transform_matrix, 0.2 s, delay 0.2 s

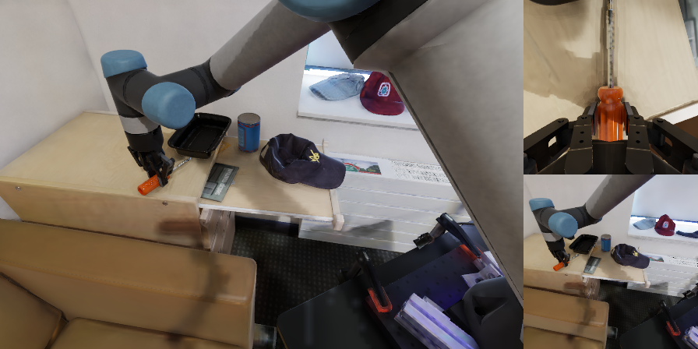R 608 437 23, 0 0 -100, -81 -59 -1, 28. Camera 59 418 476, 67 -35 -66, -42 -90 5
matrix: 0.592 -0.806 0.005 0.608 -0.806 -0.592 0.003 0.437 0.000 -0.006 -1.000 0.023; gripper: 0.028

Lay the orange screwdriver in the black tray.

matrix: 0.591 -0.806 0.000 0.595 -0.806 -0.591 -0.004 0.447 0.004 0.002 -1.000 0.030; gripper: 0.000
